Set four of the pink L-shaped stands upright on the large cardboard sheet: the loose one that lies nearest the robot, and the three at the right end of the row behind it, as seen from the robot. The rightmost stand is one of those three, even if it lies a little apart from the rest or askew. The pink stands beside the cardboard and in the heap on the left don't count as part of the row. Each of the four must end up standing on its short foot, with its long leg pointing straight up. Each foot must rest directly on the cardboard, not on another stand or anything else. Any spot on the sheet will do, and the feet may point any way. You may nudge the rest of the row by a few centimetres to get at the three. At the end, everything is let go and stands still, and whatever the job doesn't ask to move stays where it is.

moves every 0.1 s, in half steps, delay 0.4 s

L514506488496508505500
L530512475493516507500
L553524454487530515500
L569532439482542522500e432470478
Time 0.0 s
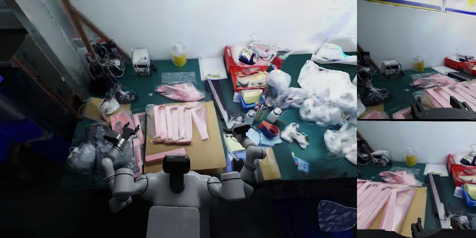C559 R576775408481559578597499524067e574762308 L416773411528526592596499471066e419763290

L580536427478548526500e423464487
L580540420476550527500
L586542419476552527500
L586538422477554528500
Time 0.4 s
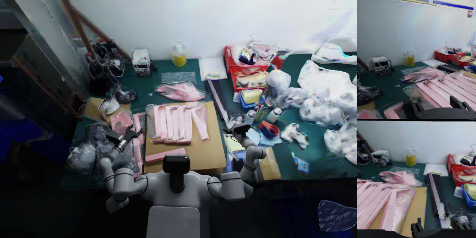C559 R576775408481559578597499524067e574762308 L427777403543537582588504452066e413761289

L586538422478554526500
L583538422478554526500
L579534429481550526500
L573530437482546524500
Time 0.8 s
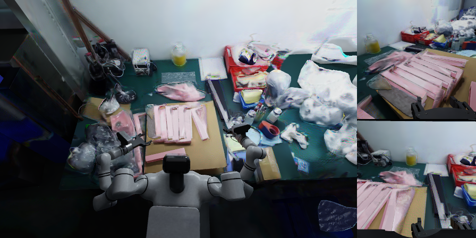C559 R576775408481559578597499524067e574762308 L444785387560558555564507423066e400755293

L553522454487534518500
L537512470493524513500
L516506485497512508500
L506500495
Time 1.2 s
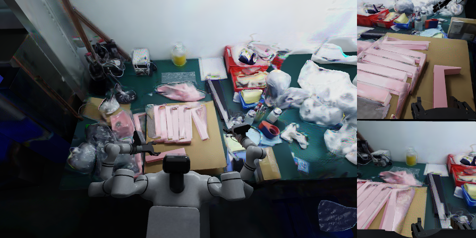C559 R576775408481559578597499524067e574762308 L461793372562575523533501406066e395752305

hold
hold
hold
L502516504
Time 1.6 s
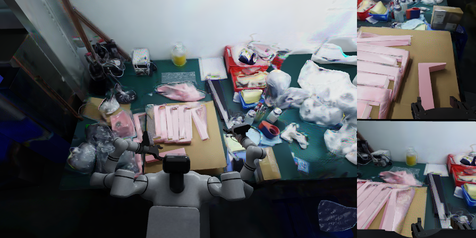C559 R576775408481559578597499524067e574762308 L465794368560579514523500403066e395751313

L504532508
L509546511
L511554513
L510550510
L511544508
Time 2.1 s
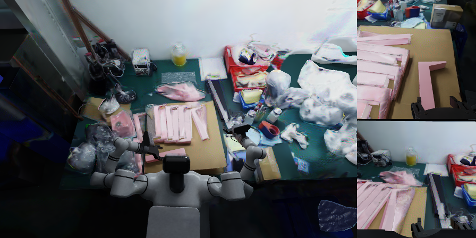C559 R576775408481559578597499524067e574762308 L465798369559579514522500402066e396752313

L510536503
L509532501
L507518500500498497460
L503508500500498497460
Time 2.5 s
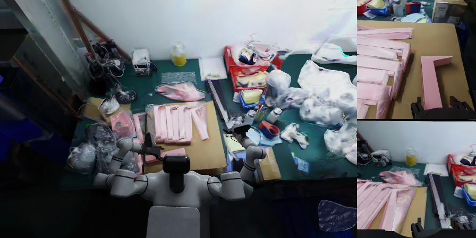C559 R576775408481559578597499524067e574762308 L467808371559579514522500402066e399754312

L503502500500500500460
L501500498500500500462
L501500498500500500462
L501500498500500500462
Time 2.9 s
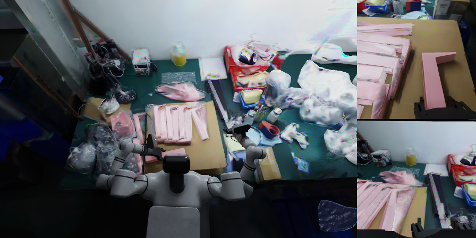C559 R576775408481559578597499524067e574762308 L468812371560579514523500403038e401756311

hold
hold
L500478500
L500456500
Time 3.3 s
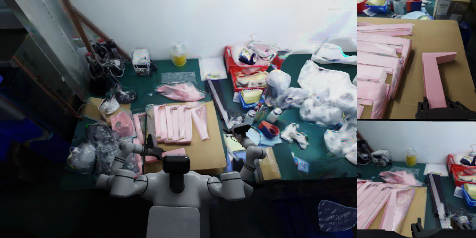C559 R576775408481559578597499524067e574762308 L468812371560579514523500403039e401756311

L496420502489486495490
L490396497479472492490
L480410490461452486490
L473436483442434481490
L470454481434424479490
L471460479434426479490
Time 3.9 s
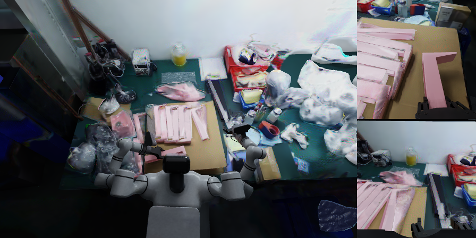C559 R576775408481559578597499524067e574762308 L467798370561578513534489407039e398754313

L471456479434428479490
L470452481432428481490
L470448481430430481490
L469446478428430483490
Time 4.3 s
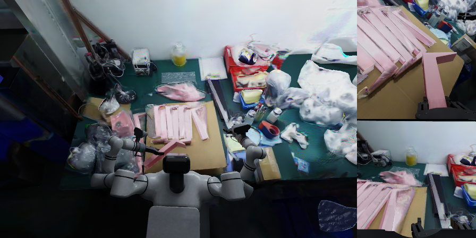C559 R576775408481559578597499524067e574762308 L462787366566574511569447451039e395751313

L468448479427432482490
L468452479427434482490
L468460482425434485490
L470466481425434485490
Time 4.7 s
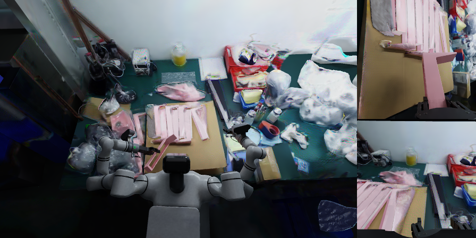C559 R576775408481559578597499524067e574762308 L457777362571570509566429525039e390747310

L468478479423436484490
L467490481420436484490
L475530487438452490490
L484564491460468493490
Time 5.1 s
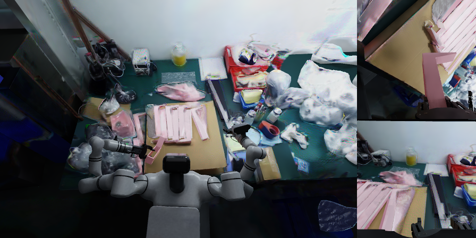C559 R576775408481559578597499524067e574762308 L451769357575566507531456584039e385741306

L494566495481482496490
L500552500494494498490
L502526504
L501506506
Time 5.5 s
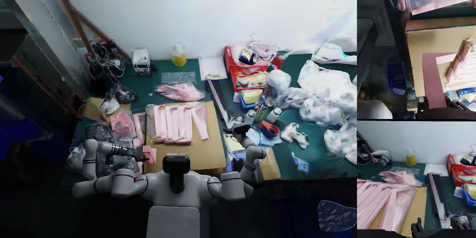C559 R576775408481559578597499524067e574762308 L446774354578562505495497600039e383739300

L499498504
L500498503
L500498503
L500498503
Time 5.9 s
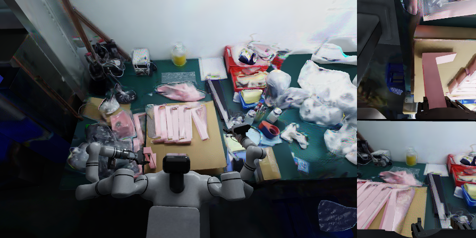C559 R576775408481559578597499524067e574762308 L446781353578562505493501600039e385742298

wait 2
L500504503
L500510503
L500510500
L501510498
L500514500
L498512499
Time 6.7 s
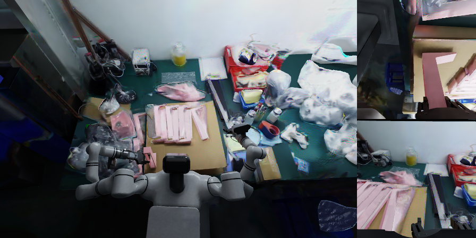C559 R576775408481559578597499524067e574762308 L446782354578562506492500600039e385742298

L498512499
L500514497
L501512498
L500500500
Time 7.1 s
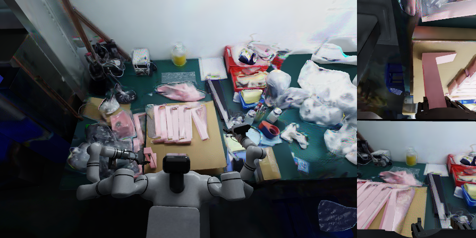C559 R576775408481559578597499524067e574762308 L446784354578562506493500600039e386743298

L500500500500500500490
hold
hold
L497502500500500500527
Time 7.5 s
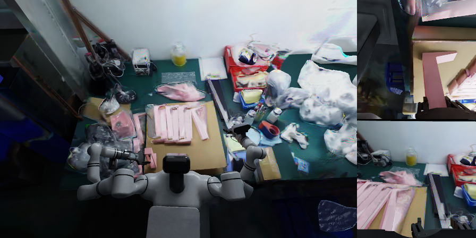C559 R576775408481559578597499524067e574762308 L446784354579561506493500600039e386743298

L496500499500500500527
L498500499500500500525
L498500499500500500508
hold
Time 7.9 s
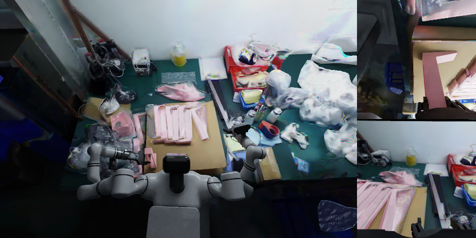C559 R576775408481559578597499524067e574762308 L446784354579561506493499600040e386743298

hold
hold
R482506497494510505500 L481486499
R463512493486522509500 L465474497
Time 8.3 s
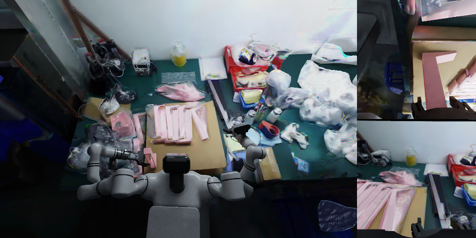C559 R576775408481559578597499524067e573762309 L446784354579561506493499600065e386743298

R424522489477534515500 L442458495
R403528487470548521500e437506556 L429446493
R382530486465554524500e427494578 L422442495
R386530484462558525500 L425442495
R376528484461560526500 L441452497
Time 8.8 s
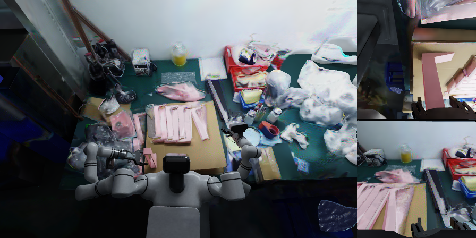C559 R570778406490566574599508506067e568762313 L440779353580560506493499600065e383739298

R374530483461558526500e467444604 L455464497e476446505
R384528483461558523500 L477482498e484458498
R381526483461558523500 L490494500
R372528482461558526500
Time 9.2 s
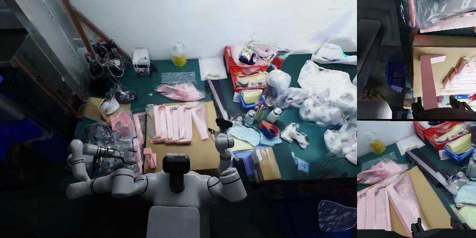C559 R546786402502584555588525459067e554759329 L425768352579561506492499600065e378730299

R371530481460556528500
R378528481463554527500e444442536
R387524482467550525500e464444533 Le494482495
R420514491477536518500 Le494480495
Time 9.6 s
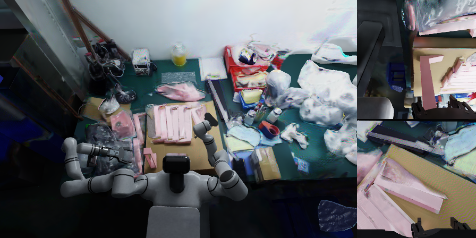C559 R523793398504596526553520418067e542748344 L422766352579561506493499600065e376724299

R445508495485524511500
R474502498493510507500
R492498501e507494507
hold
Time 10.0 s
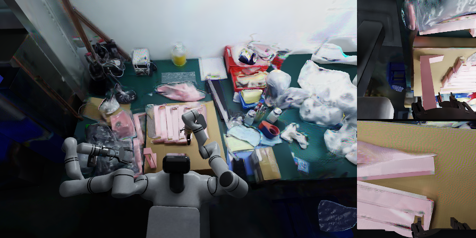C559 R502799394492600503517504402067e532739350 L422766352579561506493499600065e375723299

hold
hold
hold
hold
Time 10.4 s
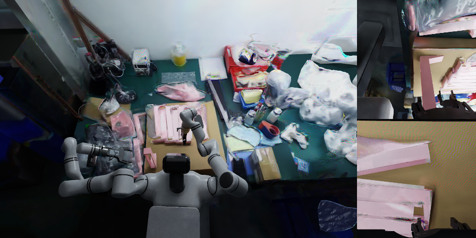C559 R498799393489599500513501401067e530736351 L422766352579561506493499600065e375722298

hold
R509520501
R516540502
R514550498
R506550495
R502538484e525520493
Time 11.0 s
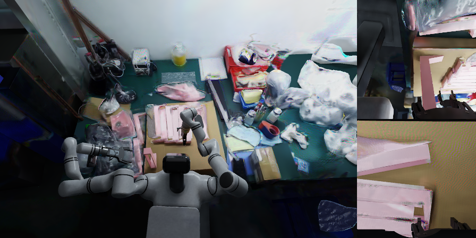C559 R499800394489599500513502401067e531737351 L422766352579561506493499600065e375722298

R501528471e529524491
R502514450
R503506431
R499506413
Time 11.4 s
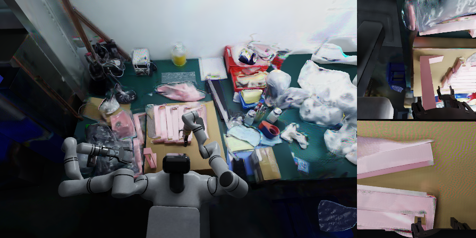C559 R501809393490599500513502401067e534741348 L422766352579561506493499600065e375722298

R501506407
R502506405
R503504404
R503504421
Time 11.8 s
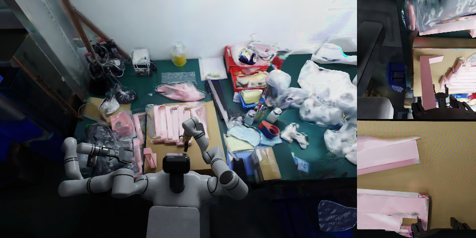C559 R501810383489599502512503401067e539748343 L422766352579561506493499600065e375722298

R504504436
R502502467
R502502484
R499500494
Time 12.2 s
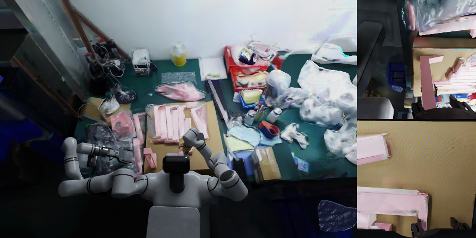C559 R501811365489599501513502401067e544754337 L422766352579561506493499600065e375722298

R499500494
R499500494
R499502494
R501500496
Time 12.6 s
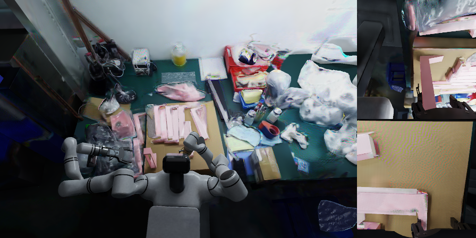C559 R501811362489599501512502401067e546756335 L422766352579561506493499600065e375722298

hold
hold
hold
hold
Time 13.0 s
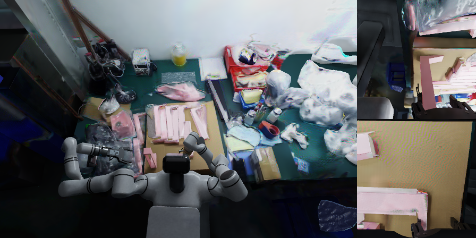C559 R501811361489599500513502401067e546756335 L422766352579561506493499600065e375722298

R500480507
R499460512
R502460538504472498500
R508468560506444495500e529436573
R515480585509422494500e542420582
R521488597512406494500
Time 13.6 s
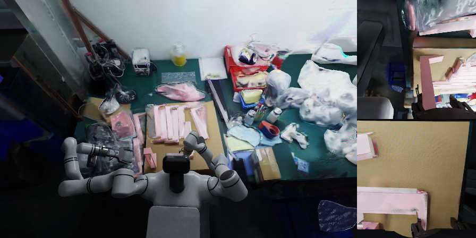C559 R502807361489599499513500401067e546753339 L422766352579561506493499600065e375722298

R522494602512404494500
R520494598510402493500
R520494598509404494500
R517494596511406495500
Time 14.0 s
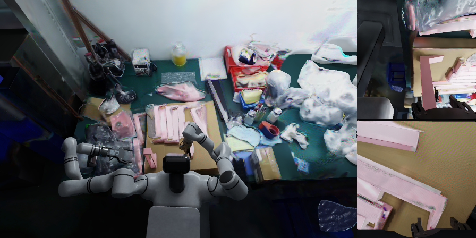C559 R504804374494600498564502423067e549741350 L422766352579561506493499600065e375722298

R514512577510430497500
R509528556507450497500
R504538528504476498500
R495540511
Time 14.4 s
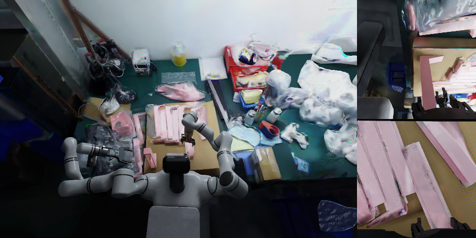C559 R508804393499600500599501487067e548730358 L422766352579561506493499600065e375722298

R496526502502500501460
R502512501500500500460
R502504504501500498460
R501502506501500498463
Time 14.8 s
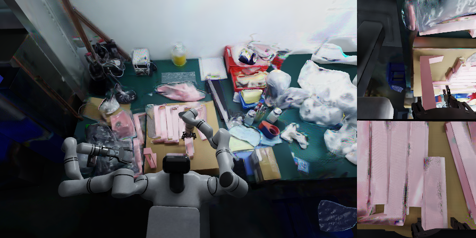C559 R509811399499600503600500509061e546727359 L422766352579561506493499600065e375722298

R502502504503500500463
R502502504503500500462
R502502504
R502500504
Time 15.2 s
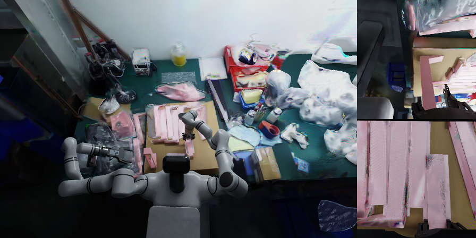C559 R509812399500600503600500509039e545728358 L422766352579561506493499600065e375722298

R502500504
R502500504
R502500504
R502500504
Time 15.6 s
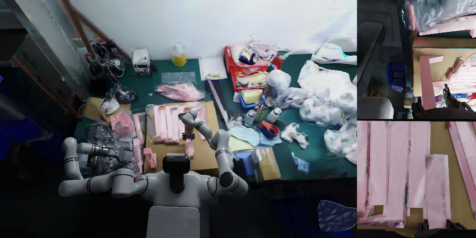C559 R509812399500600503600500509039e545728358 L422766352579561506493499600065e375722298

R500498503500506500490
R500494503500512500490
R502470504500510500490
R503446502
R496418505
R494402501
R485418497518480516490
R475440490534460532490
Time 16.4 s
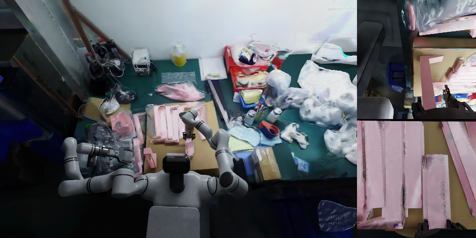C559 R510807399500600503600500503039e546726359 L422766352579561506493499600065e375722298

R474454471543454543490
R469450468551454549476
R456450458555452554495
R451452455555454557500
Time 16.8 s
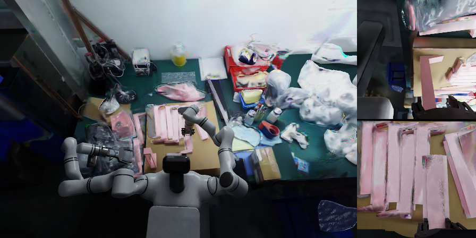C559 R505791398488598514598509519025e556727357 L422766352579561506493499600065e375722298

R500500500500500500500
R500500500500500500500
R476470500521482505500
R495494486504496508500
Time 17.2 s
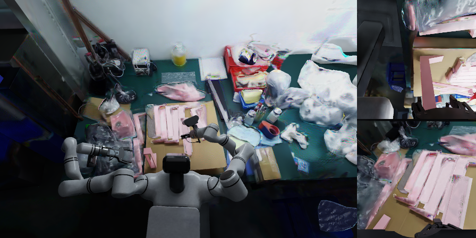C559 R495780391444574536575526561000e578740343 L422766352579561506493499600065e375722298

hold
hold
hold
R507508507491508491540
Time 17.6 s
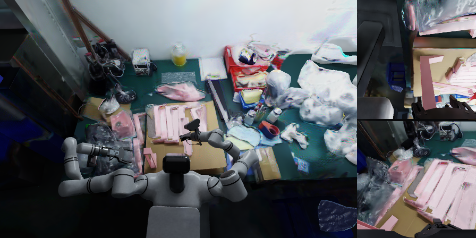C559 R495781391444574536575526561000e581743338 L422766352579561506493499600065e375722298

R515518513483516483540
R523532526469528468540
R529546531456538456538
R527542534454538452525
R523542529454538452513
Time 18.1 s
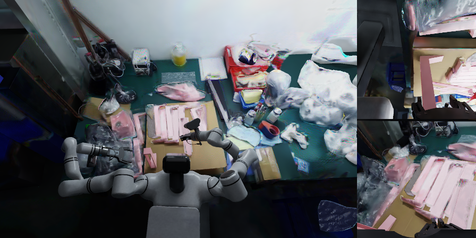C559 R497783392451580535580526554028e576740343 L422766352579561506493499600065e375722298

R515530521464528464500
R506520512474520474500
R499508504488510489500
R493500500
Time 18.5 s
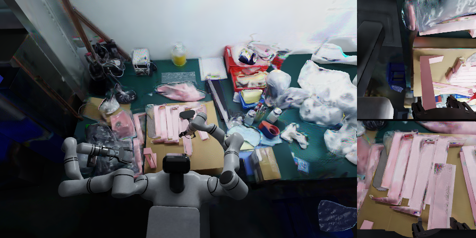C559 R505793400488598514598509520065e558727357 L422766352579561506493499600065e375722298

R497500498
hold
hold
hold
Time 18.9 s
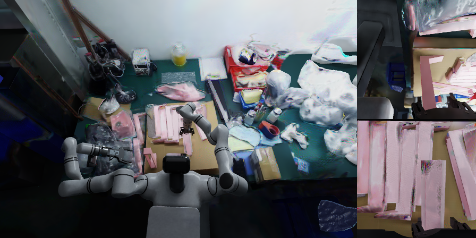C559 R506795401499600504599501511066e543719361 L422766352579561506493499600065e375722298

R501520498
R501538498
R502548497
R501544498
R501528498498500499460
R501512498500500497460
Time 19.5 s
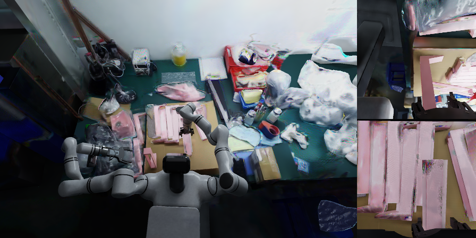C559 R506799401499600504599501511066e543720361 L422766352579561506493499600065e375722298

R500502500501500498460
R497500500500500500463
R497500500500500500462
R499500502500500500462
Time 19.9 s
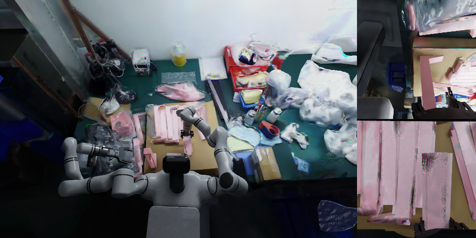C559 R506805401499600503599500510039e542723360 L422766352579561506493499600065e375722298

R497498500
hold
hold
R500482500
